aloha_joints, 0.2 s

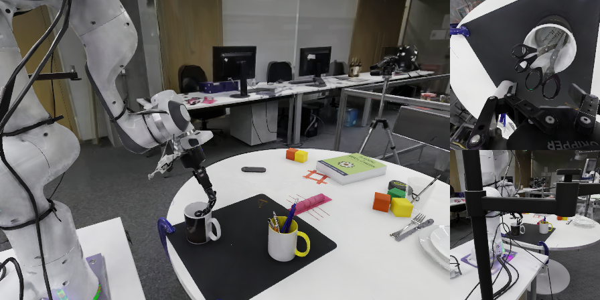R joints -34 -4 51 -155 -51 154 75, 418 78 141, 26 -33 -91, 25 93 -27, 86. Camera 123 -579 583, 43 82 -37, 88 -48 -2
[-0.596, -0.066, 0.887, -2.705, -0.883, 2.680, 1.302, 0.99]

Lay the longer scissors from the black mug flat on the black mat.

[-0.612, -0.011, 0.889, -2.682, -0.946, 2.655, 1.348, 0.99]
